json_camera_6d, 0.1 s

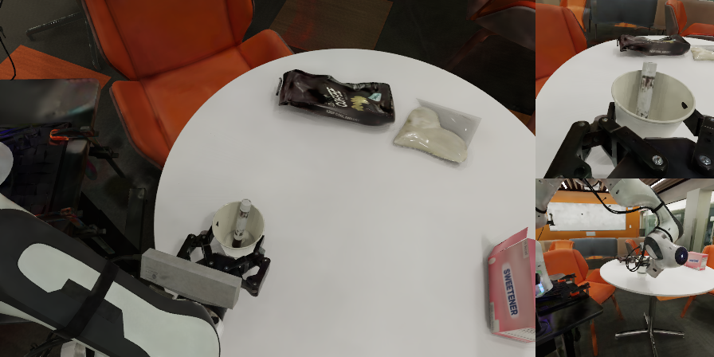R -51 94 652, 30 -62 73, 95 26 -17, 82. Camera 723, 1 -48 -88
{"arm": {"position": [-0.051, 0.094, 0.652], "rotation": [0.084, -0.743, -0.664, 0.949, 0.263, -0.174], "gripper": 0.082}}

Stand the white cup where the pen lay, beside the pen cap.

{"arm": {"position": [-0.051, 0.124, 0.676], "rotation": [0.098, -0.728, -0.679, 0.960, 0.248, -0.128], "gripper": 0.081}}
